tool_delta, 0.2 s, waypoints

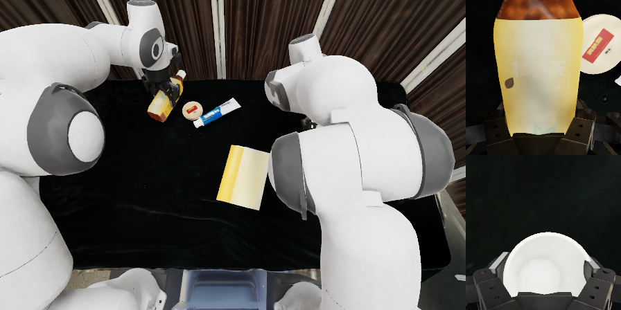R 309 789 405, 37 83 -41, -69 -5 -72, 66. L -248 766 508, -4 96 -26, 92 -7 -39, 54. Camera 850, 0 93 36, 100 0 0

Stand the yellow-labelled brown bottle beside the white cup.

R497499502502506503500 L505545485486508518460
